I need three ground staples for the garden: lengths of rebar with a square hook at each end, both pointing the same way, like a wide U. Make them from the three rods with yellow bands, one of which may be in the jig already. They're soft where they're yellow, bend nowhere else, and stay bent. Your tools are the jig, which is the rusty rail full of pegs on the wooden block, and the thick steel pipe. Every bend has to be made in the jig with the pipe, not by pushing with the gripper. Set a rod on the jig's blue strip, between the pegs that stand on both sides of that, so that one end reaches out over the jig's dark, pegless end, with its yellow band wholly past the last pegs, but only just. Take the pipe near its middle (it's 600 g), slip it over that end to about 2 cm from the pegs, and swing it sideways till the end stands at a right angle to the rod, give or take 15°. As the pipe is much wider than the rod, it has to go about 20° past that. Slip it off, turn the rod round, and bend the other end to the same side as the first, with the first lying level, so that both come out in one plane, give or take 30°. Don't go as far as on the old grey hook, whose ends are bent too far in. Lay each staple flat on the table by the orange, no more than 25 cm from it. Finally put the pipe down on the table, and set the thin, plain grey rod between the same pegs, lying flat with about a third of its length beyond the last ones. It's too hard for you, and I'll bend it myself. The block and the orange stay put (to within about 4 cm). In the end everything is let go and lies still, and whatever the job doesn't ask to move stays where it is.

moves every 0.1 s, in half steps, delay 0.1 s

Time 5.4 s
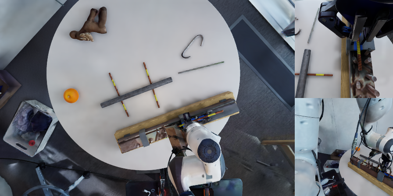C598 R541741190499600499466500594021e556598104

R502500493
R502500493
R502500493
R502500493
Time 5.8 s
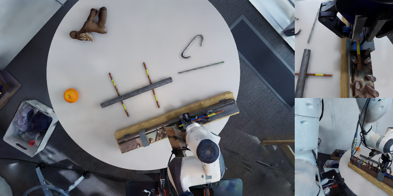C598 R541741190499600500465500594021e556598103

R502500493
R500500494
R501500496
hold
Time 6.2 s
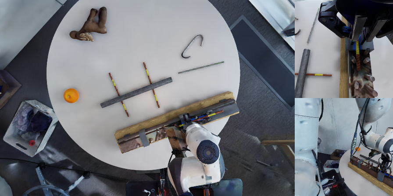C598 R542741190499600500465500594021e556598103

hold
hold
hold
R500500500500502500480
R500500500500502500480
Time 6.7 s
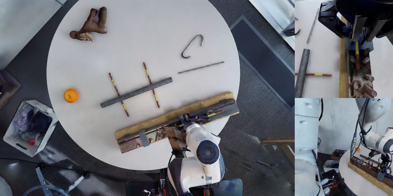C598 R542741189500600500466500594013e556597103

R500498500500500500483
R499498502500500500492
R499498502500500500492
R499498502500500500492
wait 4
R503498503
R506498505
R508496506
R512496507
R515496508
R517496509
